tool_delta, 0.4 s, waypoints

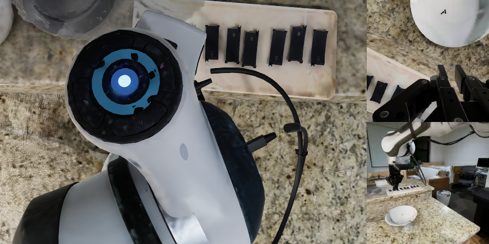R -44 611 78, -2 100 8, -91 2 -41, 18. Camera 803, -1 99 12, 100 1 0

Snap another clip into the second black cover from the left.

R577516631497509472501
